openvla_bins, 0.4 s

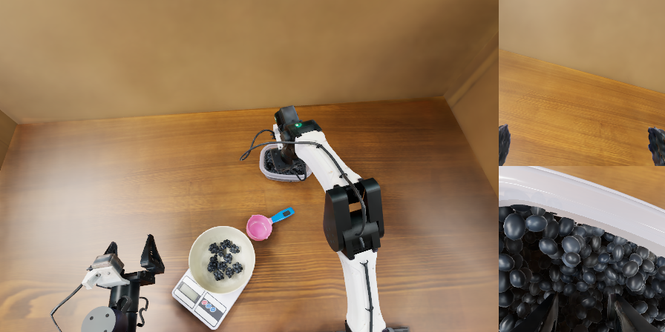R 112 -4 927, -4 29 96, 96 -24 11, 30. L -269 177 667, -10 -84 54, 96 -22 -17, 88. Camera 865, -1 -47 -88

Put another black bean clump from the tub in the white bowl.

128 128 128 128 128 128 86 128 128 128 128 128 128 255
